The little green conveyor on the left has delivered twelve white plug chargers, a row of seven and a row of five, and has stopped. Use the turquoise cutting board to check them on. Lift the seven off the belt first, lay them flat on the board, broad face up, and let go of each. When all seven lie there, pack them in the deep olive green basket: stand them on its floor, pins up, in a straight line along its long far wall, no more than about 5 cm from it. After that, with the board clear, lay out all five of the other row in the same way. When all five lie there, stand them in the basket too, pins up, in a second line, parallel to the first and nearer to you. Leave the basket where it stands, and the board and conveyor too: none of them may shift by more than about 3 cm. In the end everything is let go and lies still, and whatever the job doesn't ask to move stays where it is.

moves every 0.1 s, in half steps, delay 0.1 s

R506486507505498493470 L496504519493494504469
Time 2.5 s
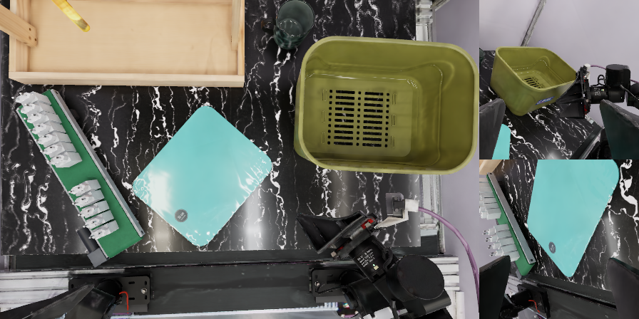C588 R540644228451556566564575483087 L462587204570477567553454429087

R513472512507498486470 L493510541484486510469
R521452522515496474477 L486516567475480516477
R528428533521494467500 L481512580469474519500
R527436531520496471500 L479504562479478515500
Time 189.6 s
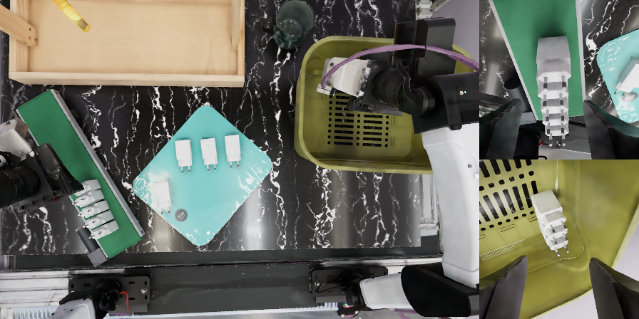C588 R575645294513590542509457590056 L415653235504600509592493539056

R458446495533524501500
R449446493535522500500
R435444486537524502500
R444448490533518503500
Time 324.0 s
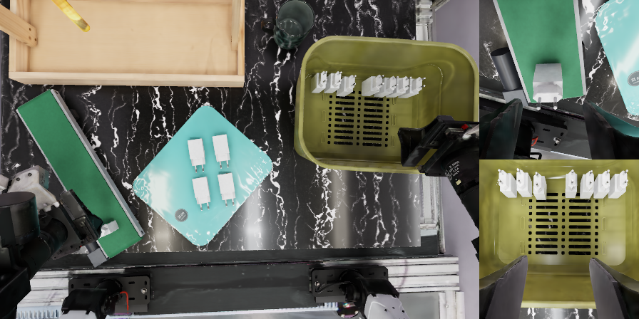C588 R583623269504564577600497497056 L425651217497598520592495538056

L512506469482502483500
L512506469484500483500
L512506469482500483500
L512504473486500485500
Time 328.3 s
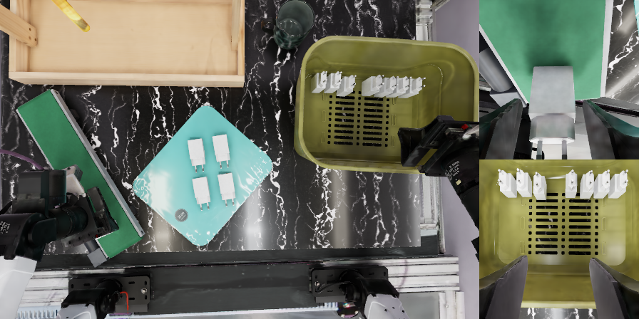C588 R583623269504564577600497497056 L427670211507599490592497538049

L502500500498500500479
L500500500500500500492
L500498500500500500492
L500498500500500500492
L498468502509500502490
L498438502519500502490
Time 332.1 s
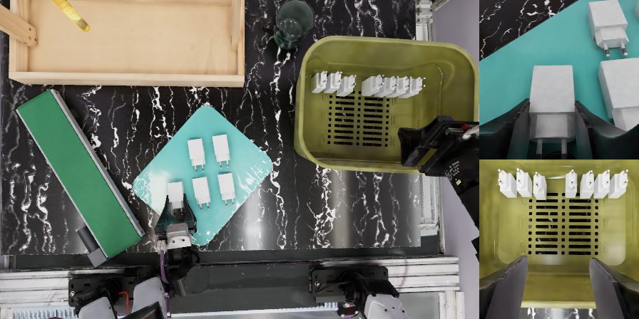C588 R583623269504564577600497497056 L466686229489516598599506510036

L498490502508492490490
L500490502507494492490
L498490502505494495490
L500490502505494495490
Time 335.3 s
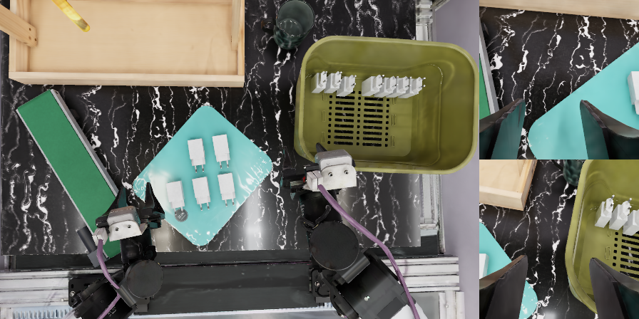C588 R529633260489532594598487516056 L446656238481530594598505518051

R457526489518510508500 L469502515471522506500
R445540481518508508500 L455496518470520505500
R451538482513504505500 L467488518478518501500
R457538483514506507500 L476490513477522499500
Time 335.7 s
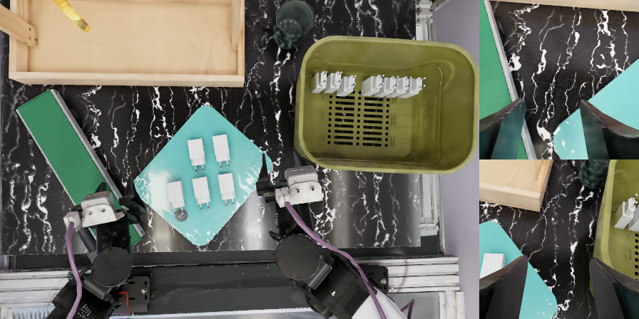C588 R520639257488527595598486516056 L437655240481540590598507517051

R461534482515508511500 L474496512475524499500
R454548475515508511500 L460490513475522497500
R460544476512506508500 L468486511483520496500
R466544477510506510500 L477486509485524495500
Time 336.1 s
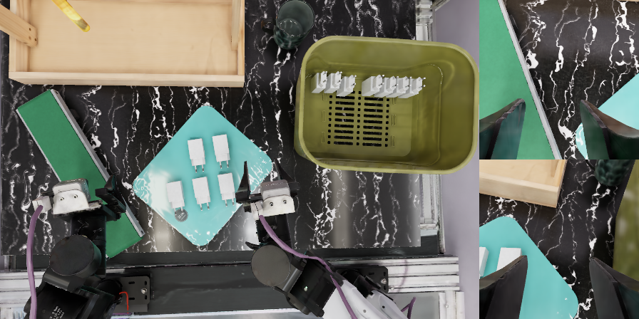C588 R513646253487523597598487517056 L428653241483550585599508515051

R470542476511508512500 L477488509484526493500
R462554467511506514500 L463484510484524493500
R472546473508506508500 L474482512490522494500
R477548472508506510500 L482488512490524494500
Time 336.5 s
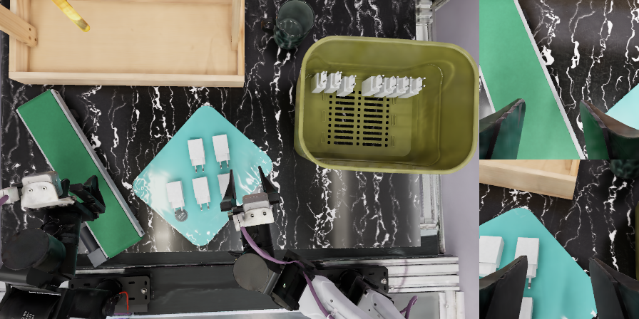C588 R506655248485519597598488517056 L419651241485556582599506514051

R479544472509508514500 L484492510490526492500
R476552466509506512500 L474488512492524492500
R477560462506504509500 L470484513494520491500
R485546470506504511500 L484486512498524492500
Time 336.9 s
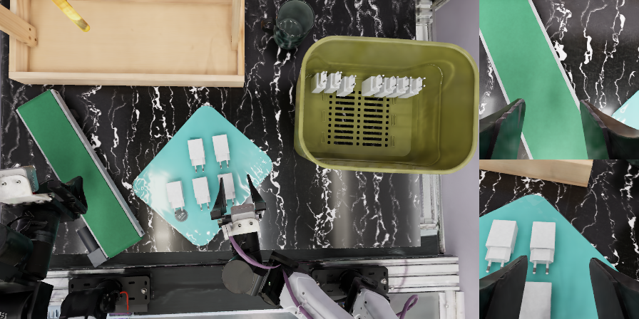C588 R501663243484516597598490518056 L413651241490562578599502511051

R491534477507506513500 L497488513499524494500
R496530480506506511500 L497488513501522494500
R501524485504504507500 L501486514503518495500
R503520487503504505500 L503486516505516497500
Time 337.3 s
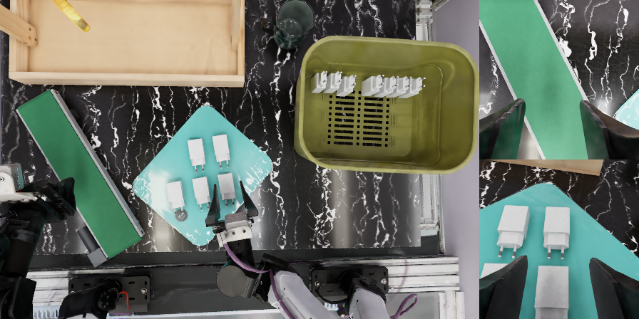C588 R498667240483513598598494517056 L410651241495564577600499507051

R506518489501504504500 L507488515506514499500
R503522487 L507486515506514499500
R503526487 L505486515506512499500
R503528487 L505486515506512499500
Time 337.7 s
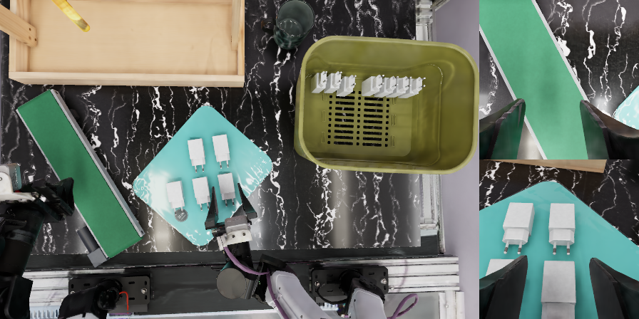C588 R498669239483512598598496517056 L411651241497564577600499504051

R504528489502504500500 L505488513506510499500
R504522491 L505490511506508501500
R505514495 L502492510504504501500
R507506496 L500492508
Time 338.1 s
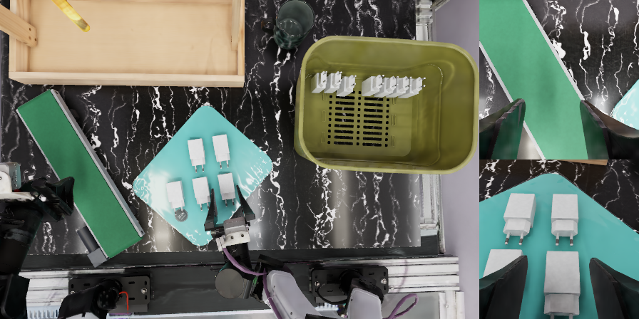C588 R497672237483511598598496517056 L411650242501564577600498500051

R508504498 L497494507
R507506496 L497494505
R507508496 L498496502
R507508496
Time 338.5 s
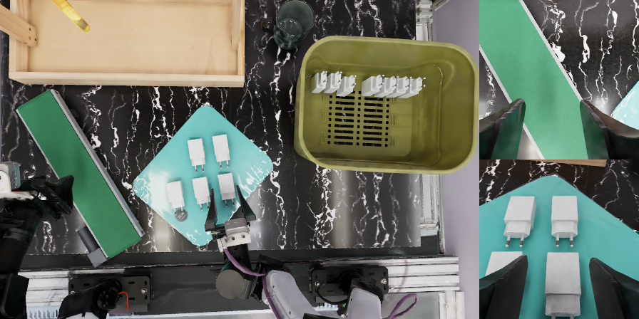C588 R497671237484510598599498516056 L411650243501563578600498500051

R506508499
R504506499
R502504500
hold
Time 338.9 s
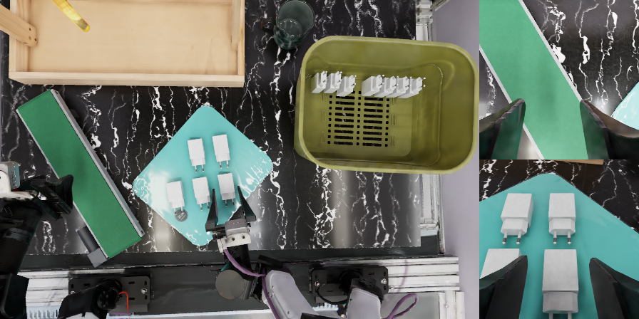C588 R498672237485511598599496515056 L411650243501563578600498500051

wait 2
R501508496
R502516491500502500500
R502532491
R501540496
R500538500
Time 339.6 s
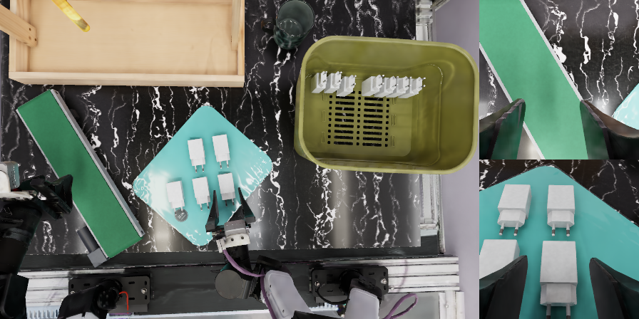C588 R499677236485511598599493515056 L411650243501563578600499500051

R498526502499502506500
R495508503500502510500
R493502504500502510500
R493506504502502510500
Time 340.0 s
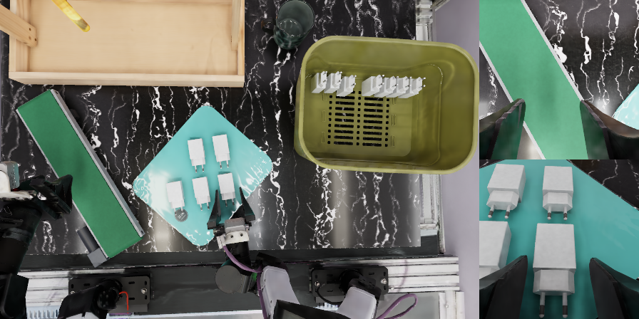C588 R499681236486512598599492515056 L411650243500563578600499500051

R493512504502502508500
R492514502502502508500
R490508502502502510500
R488504503502500510500
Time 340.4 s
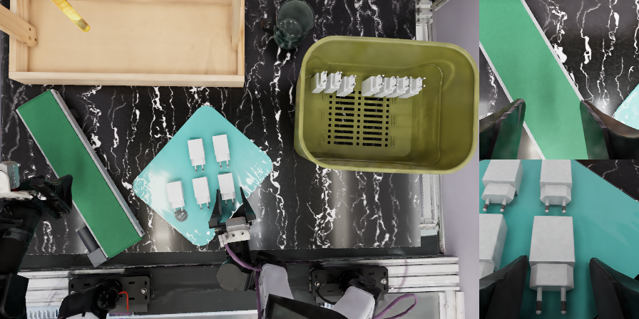C588 R500684236486511598599493514056 L411650243500563578600499500051

R488502503499500506500
R488502503
R488500503
R488500503
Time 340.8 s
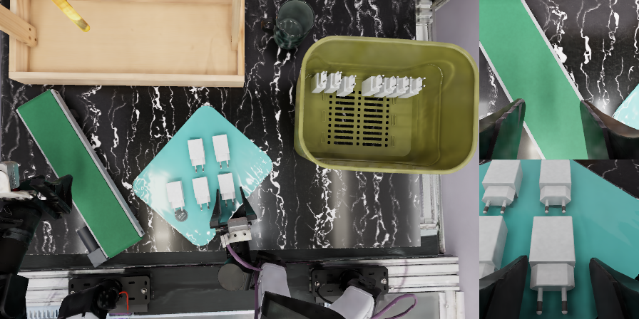C588 R500684236487510599599496514056 L411650243500563578600499500051

R488500503
R490500502
R492500502
R496500501
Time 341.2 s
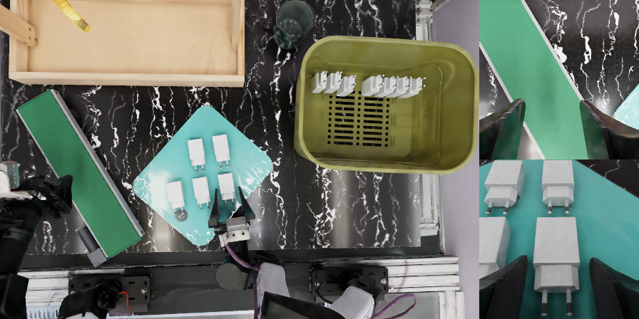C588 R499684236487511599599496514056 L411650243500563578600499500051

hold
hold
hold
R500500500500498498471
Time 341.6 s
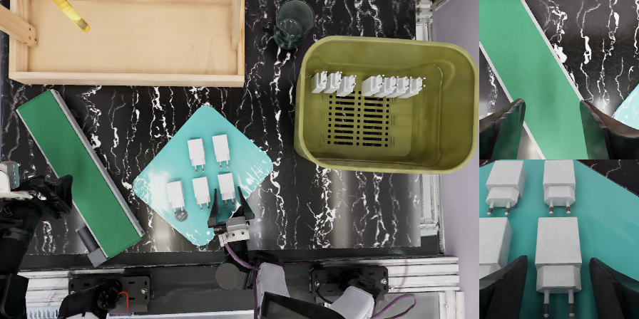C588 R499684236487511599599497513056 L411650243500563578600499500051

R500500498500498498471
R502500500502500498479
R504500499502502498492
R504500501502502498492
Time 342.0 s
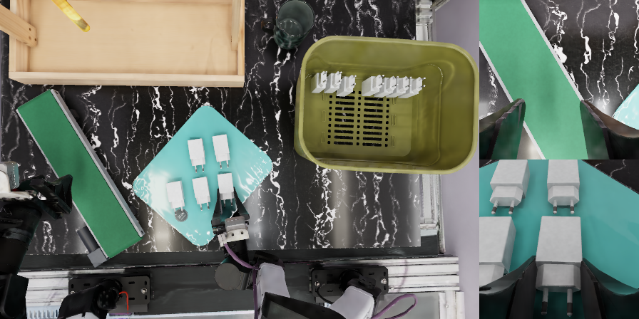C588 R498684236485511598599497515036 L411649243500563578600499500051

R504500501502502498492
R506470501
R506440501501502496490
R510408500499500486490
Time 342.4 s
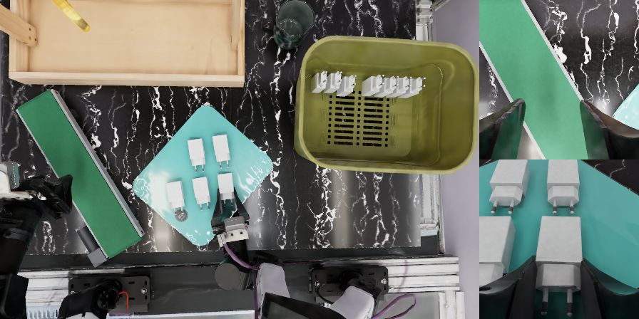C588 R498683236486512598599493515036 L411649243500563578600499500051

R513384501500500482490
R523384509497500468490
R533400517494498452490
R540408532489498441490
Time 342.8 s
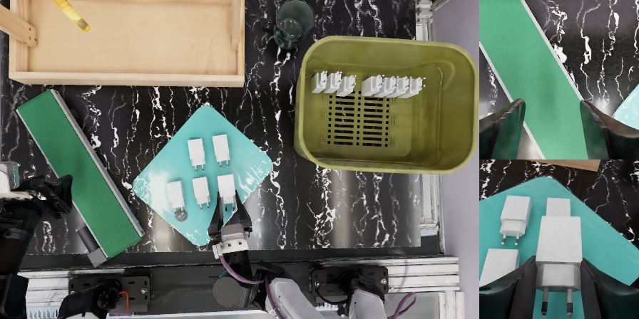C588 R500664236486513598597484516036 L411649243500563578600499500051

R545404547487498439490
R555402553484498438490
R563404556480496437490
R572410556476494438490
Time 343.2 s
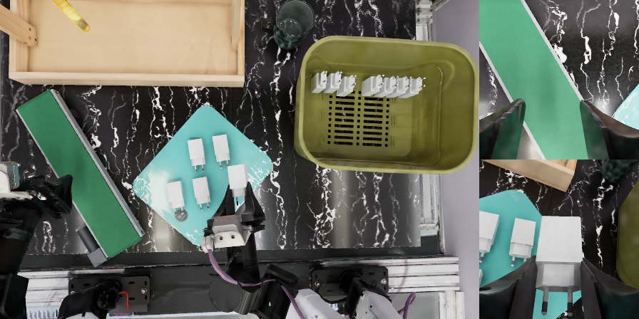C588 R506647244491522597590460517036 L411649243500563578600499500051

R578412557474492438490
R588418554471490441490
R594422553469488443490
R590438548471488451490
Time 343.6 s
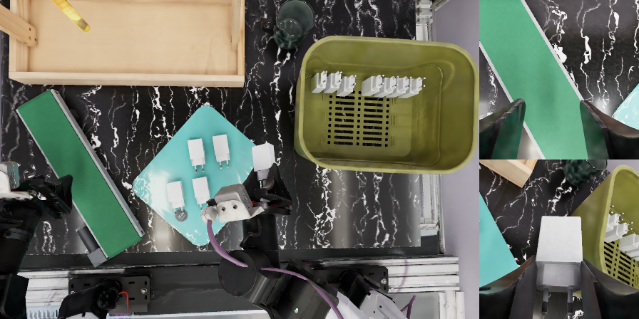C588 R519634254498535594575439525036 L411650243500563578600499500051

R585450541473488459490
R573460533474486467490
R570466532473486471490
R571466535476488475490
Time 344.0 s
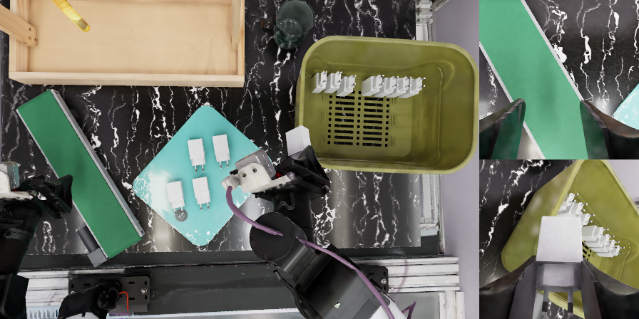C588 R532629261504549587559429538036 L411650243500563578600499500051

R569468536477490478490
R570482538477490480490
R570494540475488481490
R569506542473488481490
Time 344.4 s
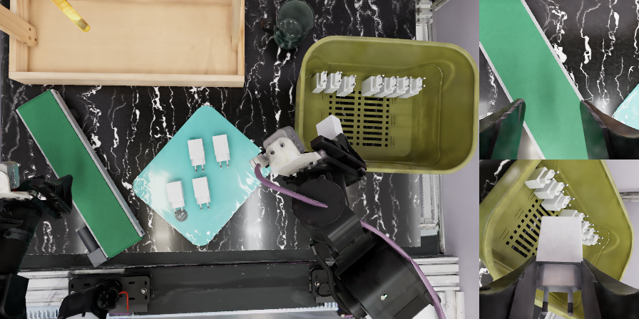C588 R546626265508559580550428548036 L411650243500563578600499500051

R569514542472488484490
R567516543472488486490
R567516543473486488490
R545510535482488492490
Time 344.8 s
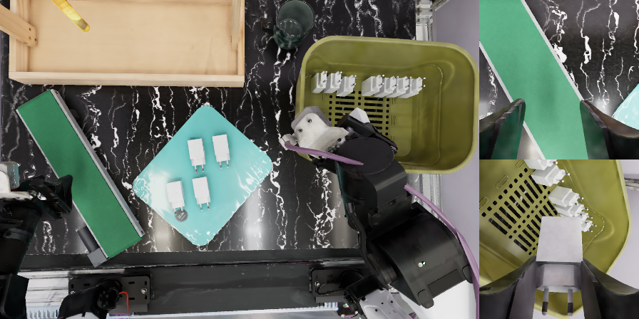C588 R559630269513571569541433562036 L411650243500563578600499500051

R545514535482488494490
R549518534480488494490
R565522543478488495490
R558516540485492495490
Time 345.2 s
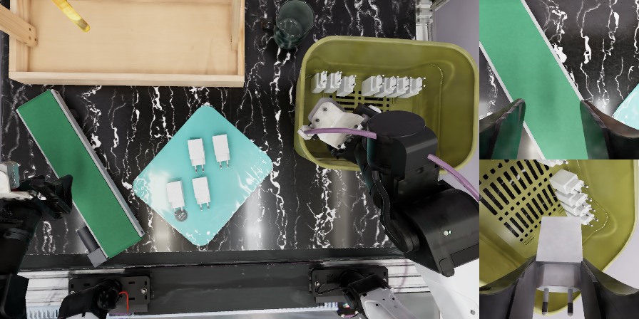C588 R568634272514579560534440572036 L411650243500563578600499500051

R555522535483490496490
R552524533481486496490
R564528539479486496490
R557524537483490498490
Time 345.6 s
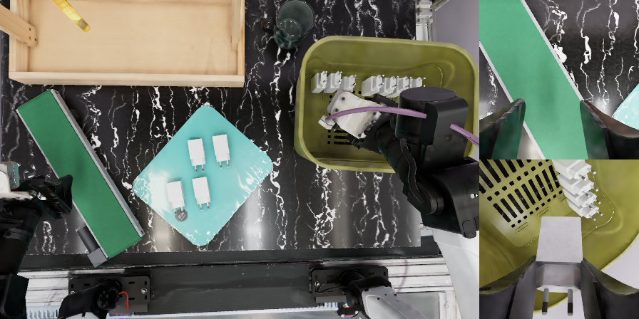C588 R579638275515585550529448580036 L411650243500563578600499500051

R556528533483488498490
R554532531481484498490
R567536534479484498490
R560532530484488500490
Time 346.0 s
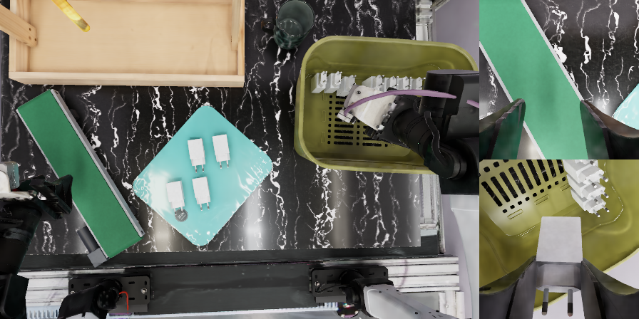C588 R588644277515591539523458588036 L411650243500563578600499500051

R557538526482486500490
R555540525480484500490
R564546529478482501490
R557542524482488500490
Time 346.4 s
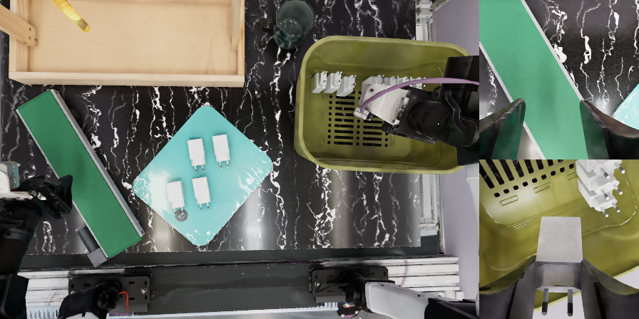C588 R598650279514595529517469593036 L411650243500563578600499500051

R555550519480486500490
R553552517480484500490
R560558522478482501490
R564570519476482501490
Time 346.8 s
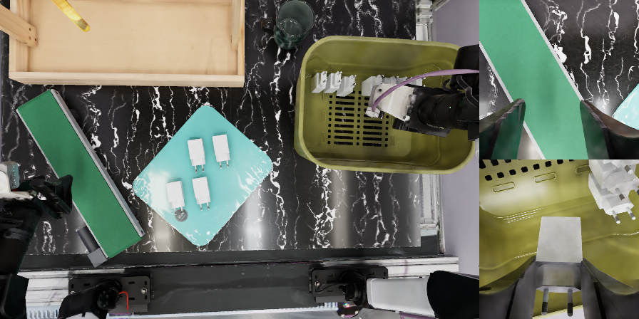C588 R606658280514597518510480598036 L411650243500563578600499500051

R555570517476484503490
R540562516480486504490
R528544514486488503490
R517538511491494504490
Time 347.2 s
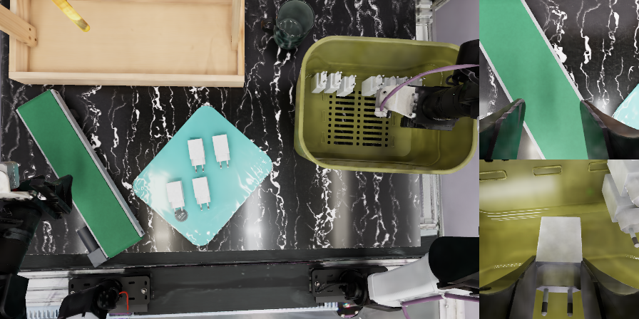C588 R614668282512599507502492600036 L411650243500563578600499500051

R510534508493498504490
R508534507495500503490
R508532507
R508530507497504503490
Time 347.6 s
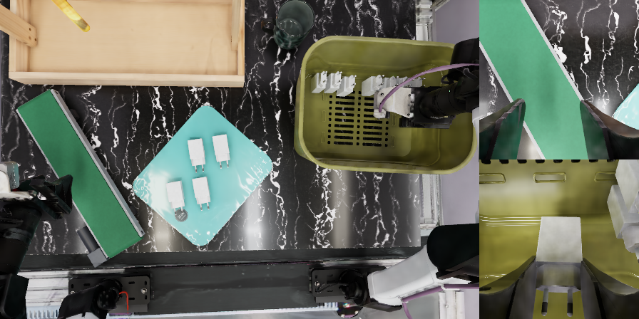C588 R614672282511599504500496600036 L411650243500563578600499500051

R508528507
R508532507497504503490
R508532508497504503490
R508526508
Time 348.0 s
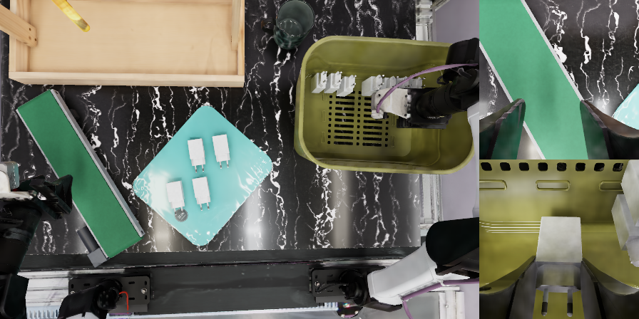C588 R614675281511599501499499600036 L411650243500563578600499500051

R508520508
R508512508
R508510508
R508510508
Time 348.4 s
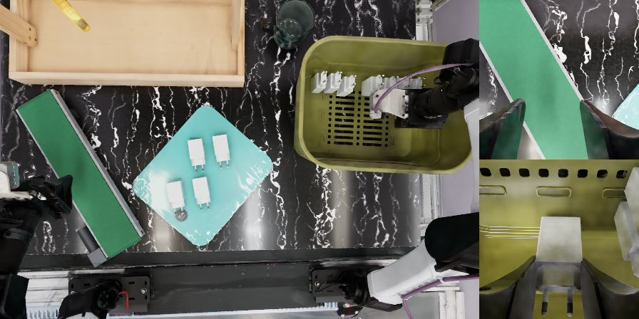C588 R614676281511599500499500600036 L411650243500563578600499500051

R508510508
R508508508
R504506509
R502502508
R499500506
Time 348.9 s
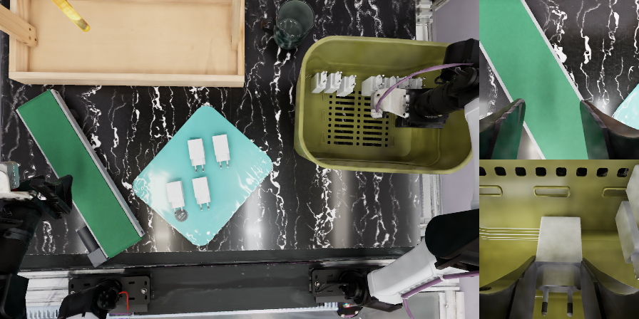C588 R615677282510599500500500600036 L411650243500563578600499500051

R499500504
hold
hold
hold
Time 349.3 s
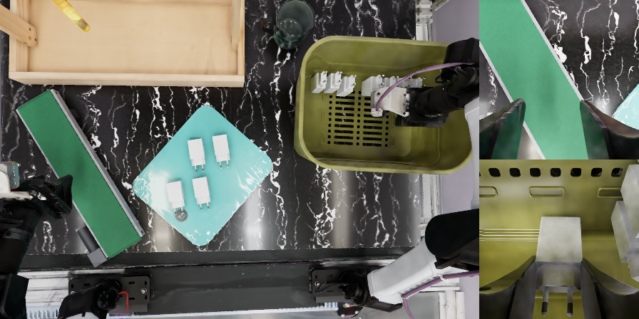C588 R615677283510600501501499600036 L411650243500563578600499500051

hold
R500502500
R500502500500500500517
R500502500500500500517
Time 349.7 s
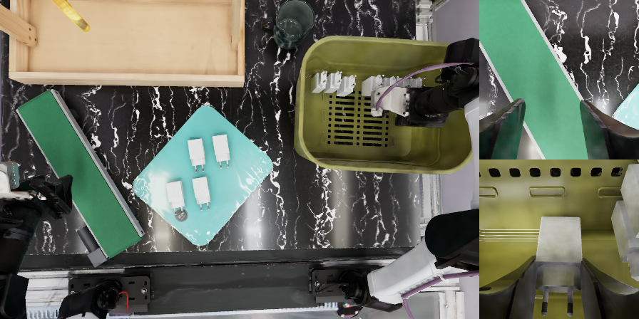C588 R615677283510600501501499600037 L411650243500563578600499500051

R500502500500500500514
hold
hold
hold
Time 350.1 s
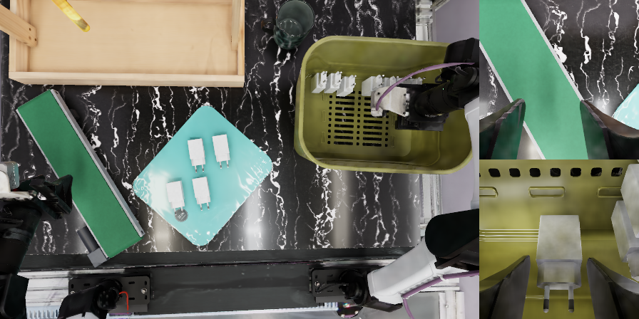C588 R615677283510599501501499600052 L411650243500563578600499500051

hold
R500484498502500500500
R498466498506500499500
R498424498518500496500
R500382500529500494500
R473344498542504495500
R448326495551510499500
R411344487553514507505
R384370485552516513505
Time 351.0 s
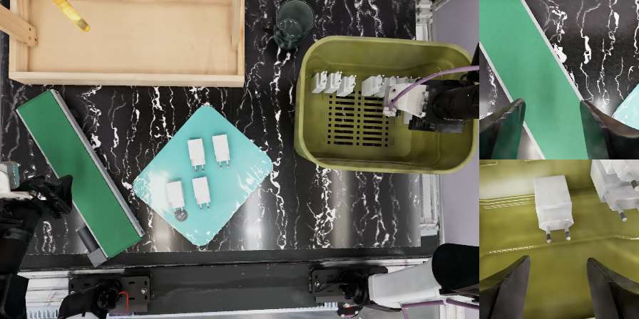C588 R612655282513597521505478597052 L411650243500563578600499500051

R378408486547516516500
R389428490543516519500
R404438492541518518500
R432452497532516515500
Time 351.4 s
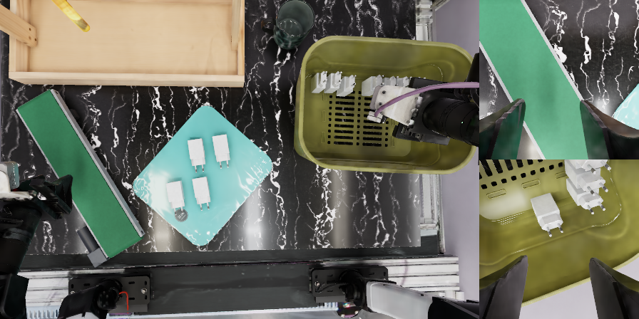C588 R595644279508592538513462591056 L411650243500563578600499500051

R429452495532514515500
R425452494534514515500
R413452486536514517500
R426450492534512513500
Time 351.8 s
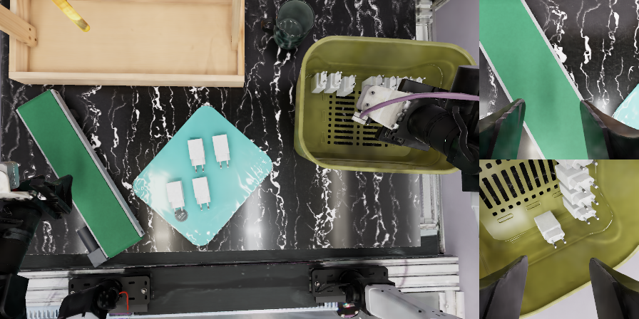C588 R583640278504588547520454586056 L411650243500563578600499500051

R431448493536514515500
R431452495536516515500
R421458487536518517500
R433458492532514515500
